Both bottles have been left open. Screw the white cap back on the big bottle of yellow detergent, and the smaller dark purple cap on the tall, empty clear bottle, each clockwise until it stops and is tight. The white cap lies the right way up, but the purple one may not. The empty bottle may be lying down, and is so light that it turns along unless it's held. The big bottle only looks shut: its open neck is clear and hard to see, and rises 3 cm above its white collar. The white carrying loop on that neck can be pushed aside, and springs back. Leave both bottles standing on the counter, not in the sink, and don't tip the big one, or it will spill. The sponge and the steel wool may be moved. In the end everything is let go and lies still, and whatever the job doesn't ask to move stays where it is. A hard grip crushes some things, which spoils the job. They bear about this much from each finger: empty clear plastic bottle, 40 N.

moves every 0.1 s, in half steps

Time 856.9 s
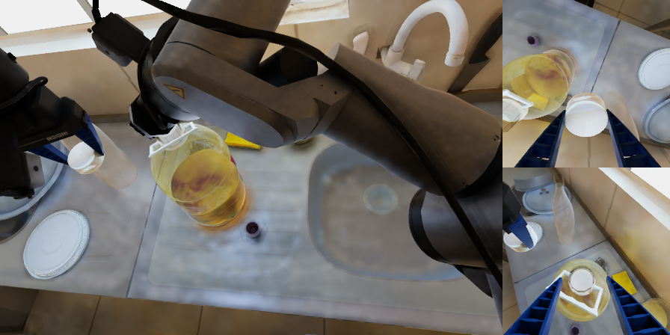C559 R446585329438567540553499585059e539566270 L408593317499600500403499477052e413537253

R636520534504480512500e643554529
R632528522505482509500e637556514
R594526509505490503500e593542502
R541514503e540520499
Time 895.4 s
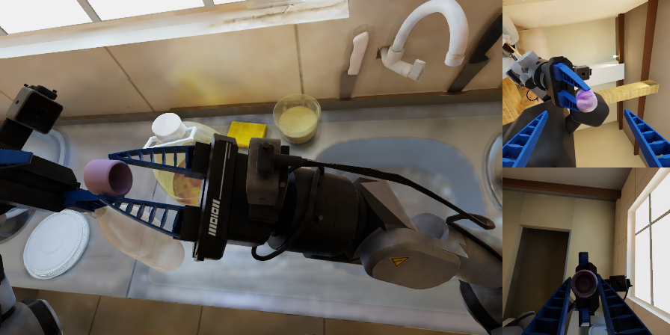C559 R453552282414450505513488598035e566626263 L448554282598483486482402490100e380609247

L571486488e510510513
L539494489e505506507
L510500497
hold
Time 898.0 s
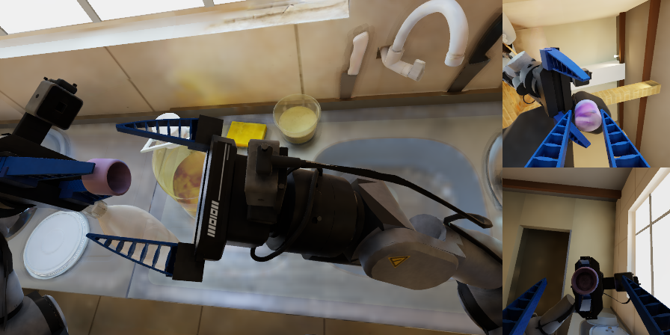C559 R453553281414449505513488599100e565627263 L455552281598483486482402490037e381610248

hold
hold
hold
hold
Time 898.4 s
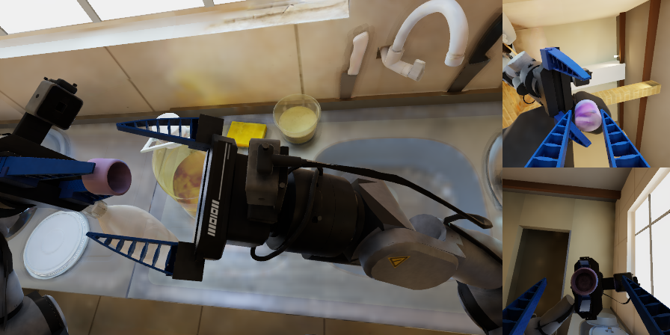C559 R453552282414449505513488598100e565627262 L455552281598484486482402490037e381610248

hold
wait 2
R510504499e501512492
R532518498e493548467
R552530497e486574443
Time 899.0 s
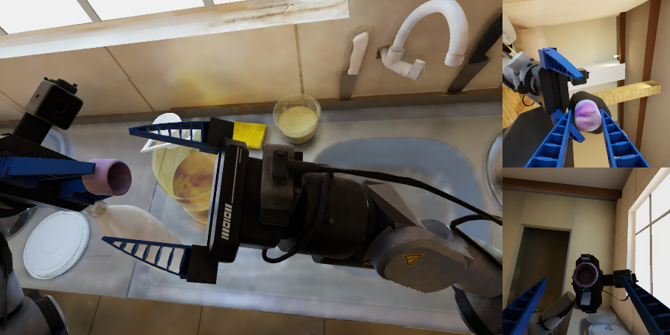C559 R457555281414450504512487598100e564632259 L455553281598484486482402490037e381610248

R551524501e487564447
R527510502e492530473
R508500501
hold
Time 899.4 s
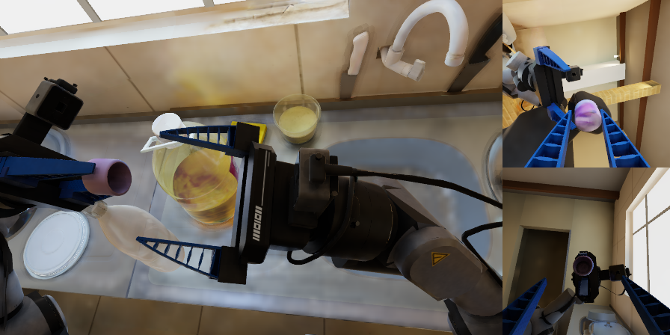C559 R462557281414449505513489598100e563639253 L455553281598484486482402490037e381610248

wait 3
R495500495e502498502
R486504486498494502500e503496504
R470512476495490505500e505494505
R459524477487492506500e507492505
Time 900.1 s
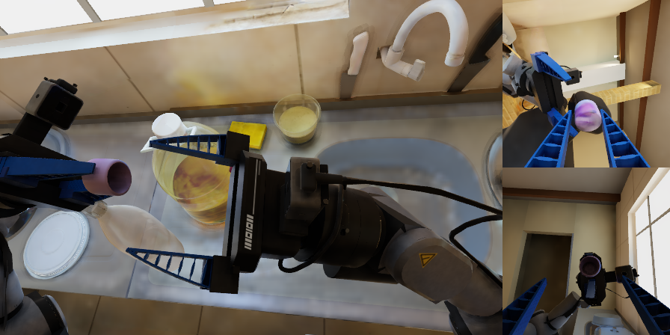C559 R459558279416446504510492599100e563638254 L455553281598484486482402490037e381610248

R449542485480494505500e509492505
R441566494476496499500e509492507
R437596509470502490500e509490507
R438620519469508480500e511490505
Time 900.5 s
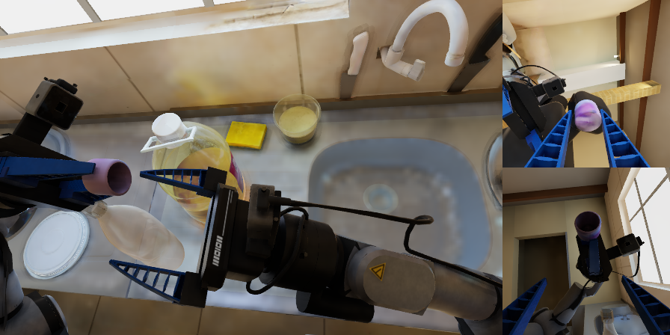C559 R447572279415449515511511599100e565637254 L455553281598484486482402490037e381610248

R444634522472510475500e511490507
R454634518474510473500e509492505
R469616512482510474500e508494503
R482576504490506483500e506496501
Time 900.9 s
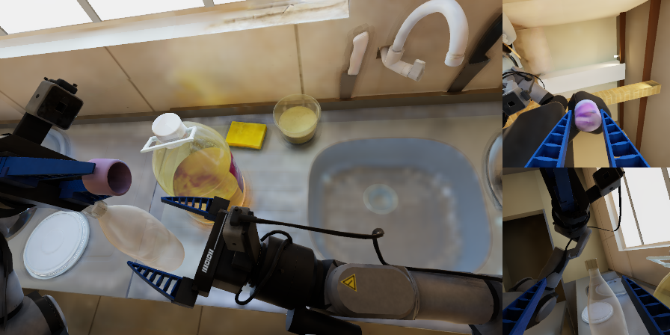C559 R439596283410467528521524595100e567636255 L455553281598484486482402490037e381610248

R494532501497502492500e502498502
R498508500
hold
hold
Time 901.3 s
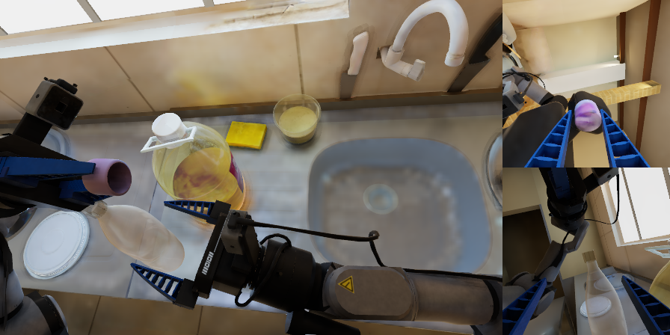C559 R439599283410469529522524595100e567636255 L455553281598484486482402490037e381610248

hold
R501500504500502500500e498498502
R497498510500506498500e495498505
R492498517499510496500e485498508
R487496520499512494500e477498509
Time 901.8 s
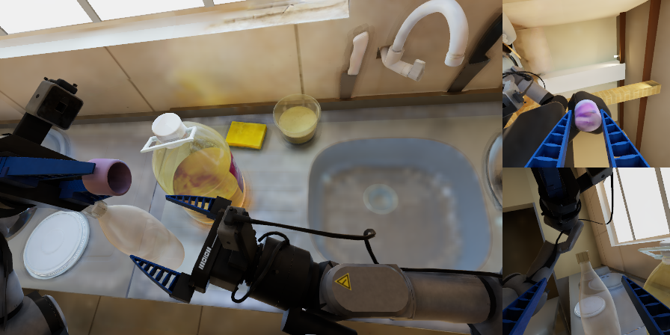C559 R438599287411472535529523593100e564635256 L455553281598484486482402490037e381610248

R481502525499516490500e471496512
R477510525498516486500e465494513
R472522518499514480500e463494513
R471536512498512474500e461494513
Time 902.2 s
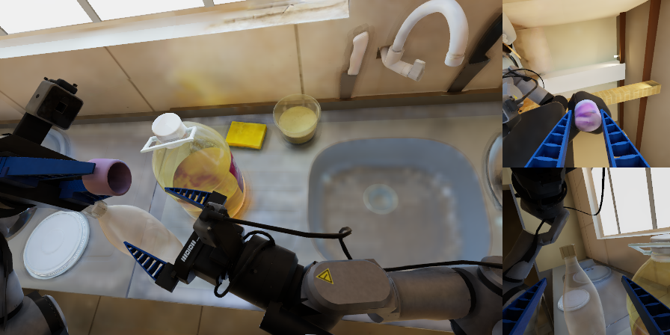C559 R434603292412484545542519589100e558634259 L455553281598484486482402490037e381610248

R470544500500508470500e461492513
R468550490499504466500e461492511
R469554480501500466500e461492509
R474550473502498467500e467492509
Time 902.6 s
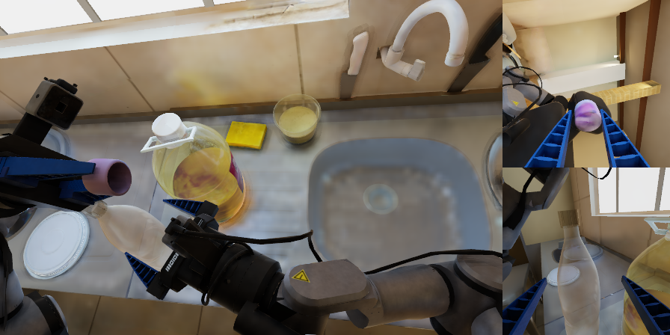C559 R428614290412506547548507588100e551633261 L455553281598484486482402490037e381610248

R480546472502496471500e473492506
R486532474503494477500e480494505
R492522483500496486500e488496502
R495506493e494498501
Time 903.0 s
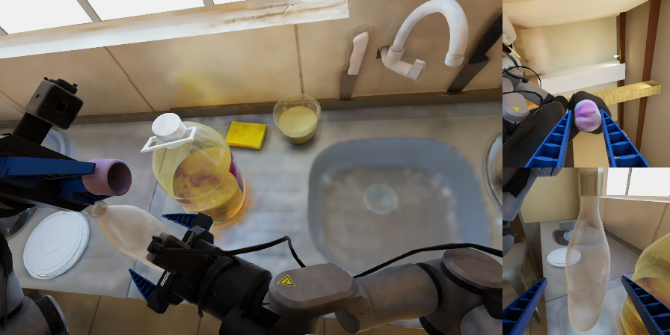C559 R426621286412517545545500589100e548632262 L455553281598484486482402490037e381610248

hold
hold
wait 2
R490504503e496496503
R470518514e483484510
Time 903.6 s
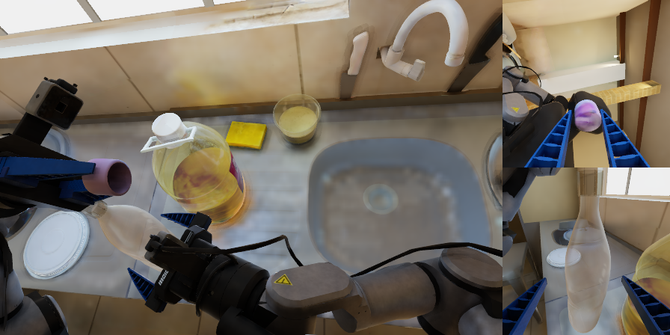C559 R424621287412517545546500589100e546630262 L455553281598484486482402490037e381610248

R446536521498500502500e468472518
R433548529e459462522
R436552531e454458520
R447546527505498495500e460462516
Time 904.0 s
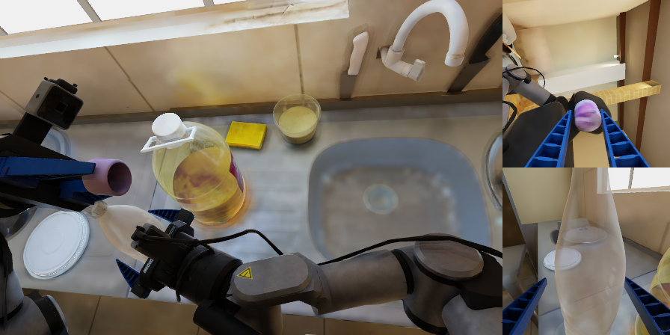C559 R412630293412517545546502589100e539624266 L455553281598484486482402490037e381610248

R468532518505498495500e473474510
R487514506e488490504
R498504500
hold
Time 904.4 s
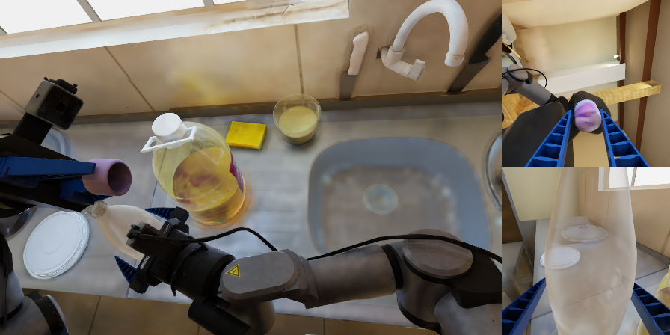C559 R409633295412517545545500589100e536621267 L455553281598484486482402490037e381610248

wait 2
R500502498502500500495
R500502498502500500495
R500502498500500500495
R500500498500500500495
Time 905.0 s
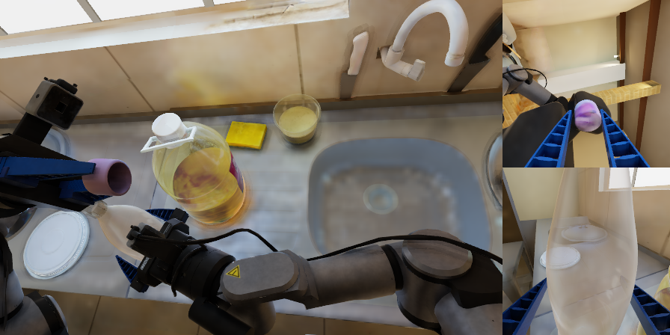C559 R409633294412517545545499589094e536621267 L455553281598484486482402490037e381610248

R500500500500500500495
R500500500500500500495
R500500500500500500495
R500500500500500500495
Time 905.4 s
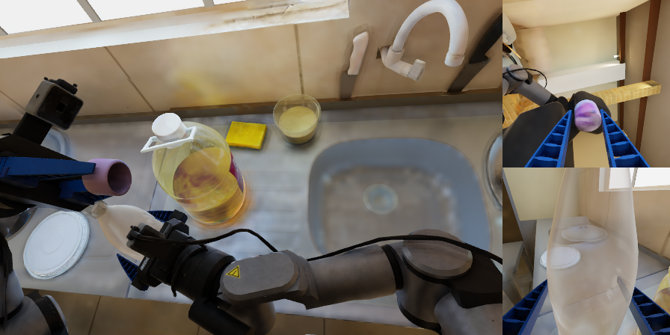C559 R409633294412517545545499589087e536621267 L455553281598484486482402490037e381610248

R500500500500500500495
R500500500500500500495
R500500500500500500495
R500500500500500500495
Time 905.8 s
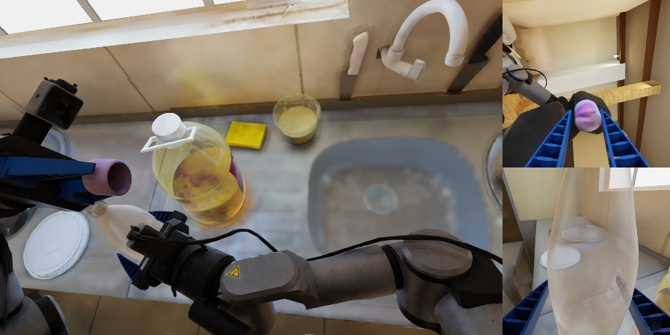C559 R409633294412517545545499589085e536621267 L455553281598484486482402490037e381610248

R500500500500500500509
hold
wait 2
L500502500e500500498
L502506502495500505490e495494497
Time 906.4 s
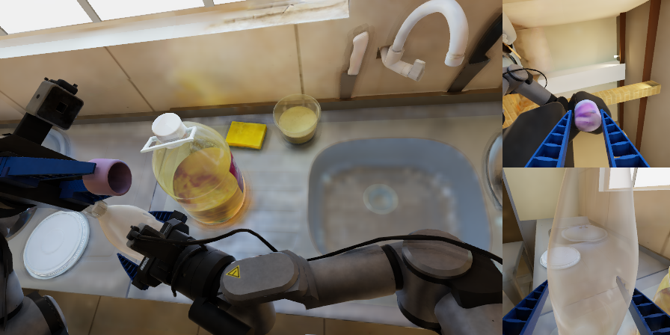C559 R409633294412517545545499589086e536621267 L455553281598484486483402491037e381609248

L507510505487498512490e493484495
L510514511480498517490e489472493
L510520515475496522490e486464490
L510526517470494528490e486456488
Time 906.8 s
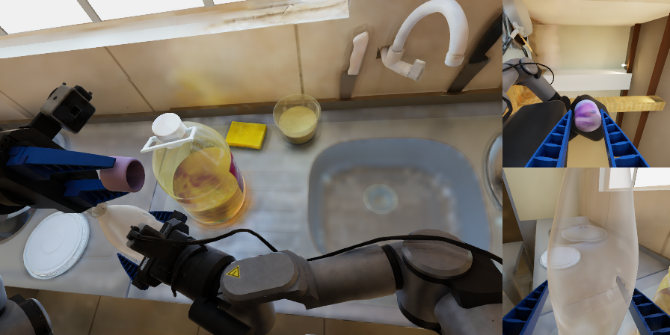C559 R409633294412517545545499589086e536621267 L457556284599496490496400507037e379603246

L509532519464492531490e486448486
L507536521460488534490e486442484
L505540524457484538490e487434482
L501542524453480539490e491426481
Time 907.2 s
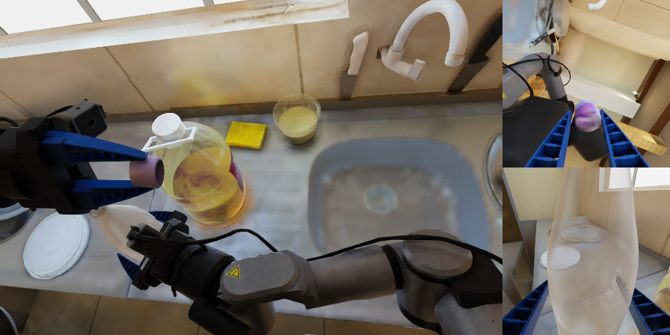C559 R409633294412517545545499589086e536621267 L459563288598519497519410538037e376591243

L496546527451476541490e497424480
L490550528449472541490e502420482
L483548526449466541490e507416479
L477550527447462543490e515414478
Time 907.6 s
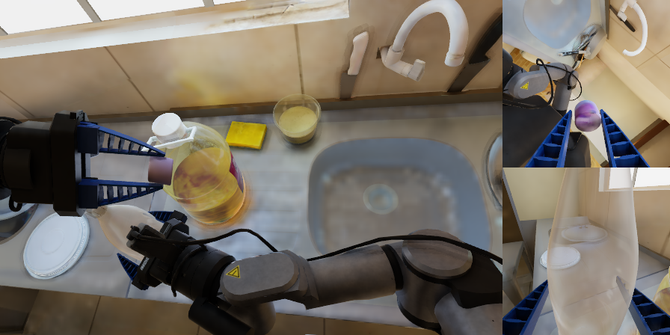C559 R409633294412517545545499589086e536621267 L456574294587548505529440574037e377574239

L471548526449458543490e522414481
L463540523453452541490e527416478
L456540520455448540490e532422482
L452534519459448540490e540420480
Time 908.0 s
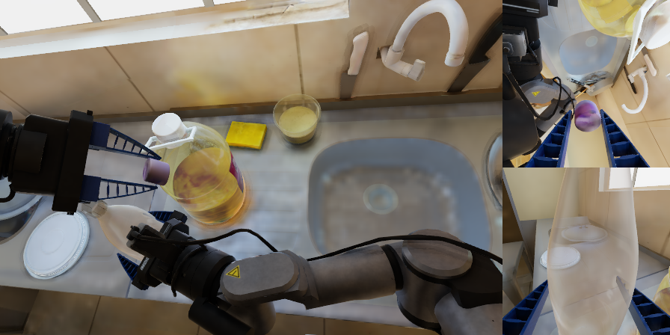C559 R409633294412517545545499589086e536621267 L449582299566575511509477597037e383557235

L448526515465444539490e546422482
L447522513469442539490e548430483
L447514509473442536490e552436485
L446508507476444533490e555440489
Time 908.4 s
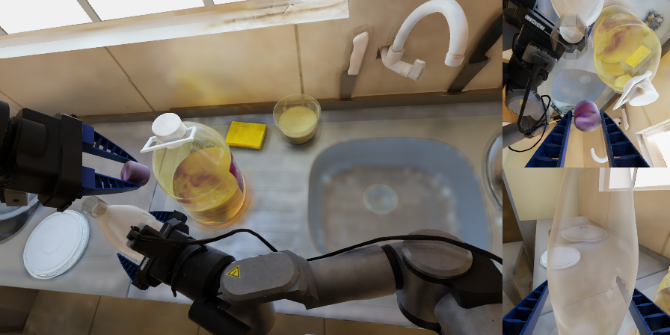C559 R409633294412517545545499589086e536621267 L438586302538592514470497595037e393542231

L446504505482446531490e555448489
L448498503486448530490e553454489
L454494500490450528490e551460491
L460492499493456523490e548466494
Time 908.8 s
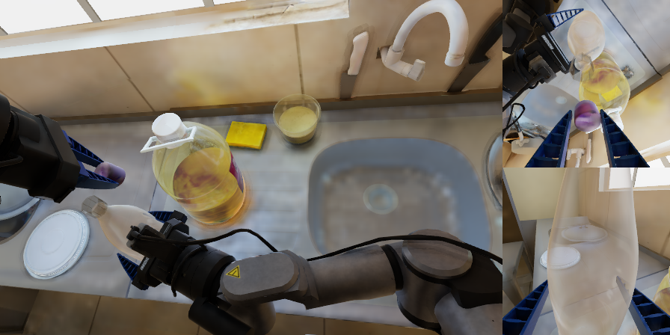C559 R409633294412517545545499589086e536621267 L427586303513598515437497577037e404533229

L463490497495462521490e544472494
L469490498496466519490e538478497
L478490499498474514490e530484498
L484492498499482510490e522490497
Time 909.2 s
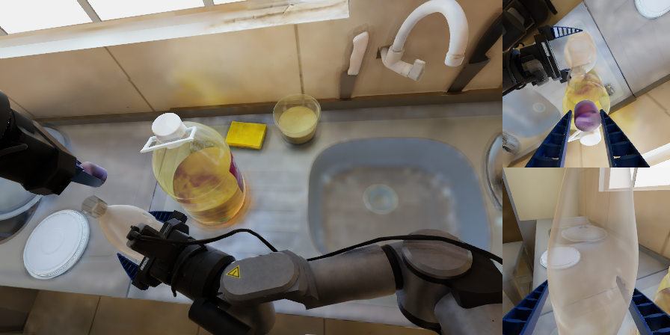C559 R409633294412517545545499589086e536621267 L422584303498599514422490562037e411529229

L490496499501490506490e512494496
L496498499e504498497
hold
hold
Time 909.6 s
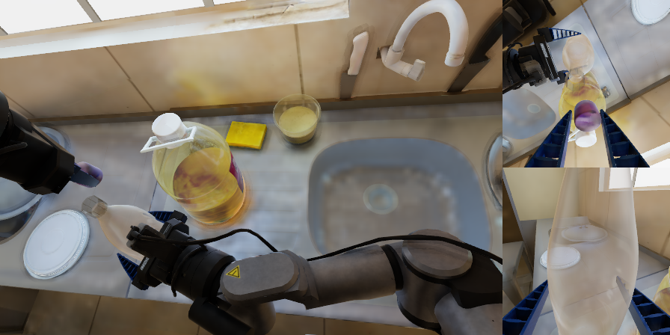C559 R409633294412517545545499589086e536621267 L421583302496599514420488559037e412528228

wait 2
L496504488496500501490
L493506479494500499490
L493506475492500497490
L496504482
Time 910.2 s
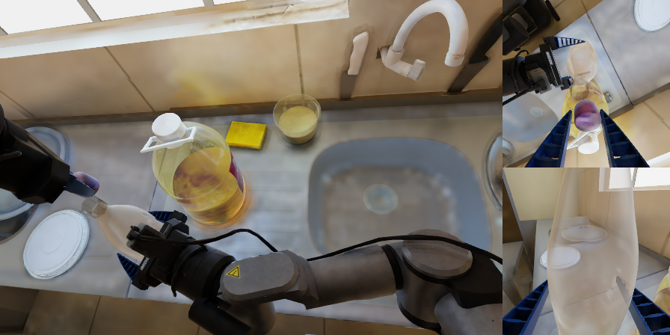C559 R409633294412517545545499589086e536621267 L419584299496599510420491559037e411529227

L496506484495500497490
L496508482492500497490
L496510484492500497490e508496499
L496512488491500495490e513494504
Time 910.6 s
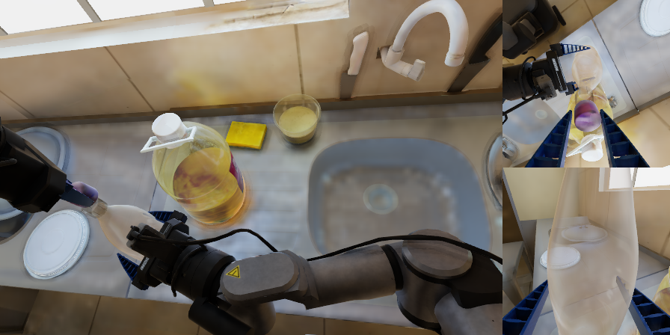C559 R409633294412517545545499589086e536621267 L419586295498600505420496560037e411529227

L497512490489500495490
L497508494492500499490
L500508500
L502510500
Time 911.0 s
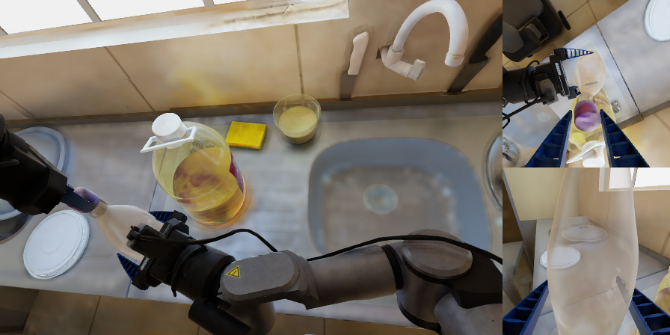C559 R409633294412517545545499589086e536621267 L418588294499600500420499560037e412528229

L502512500
L500512500
L500510502
L500508502e512494496
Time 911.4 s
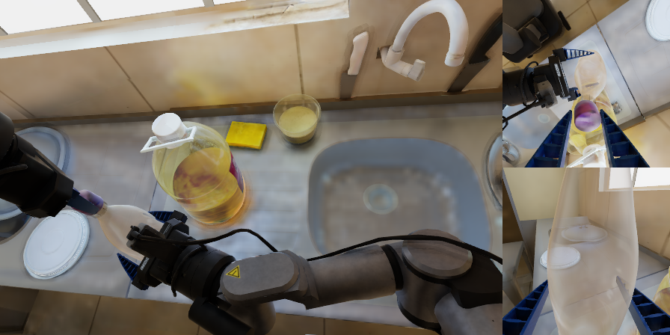C559 R409633294412517545545499589086e536621267 L418590294499600500420499560037e412529228

L500508500e513494494
L500508500
L500508500
L500508500
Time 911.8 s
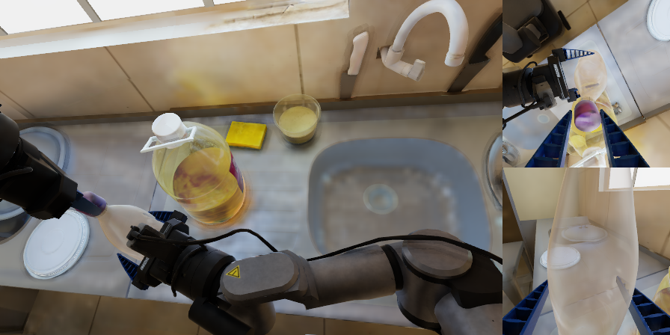C559 R409633294412517545545499589086e536621267 L418592294499600500420499560037e413528228

L500508500
L500508502
L500508502
L500510500
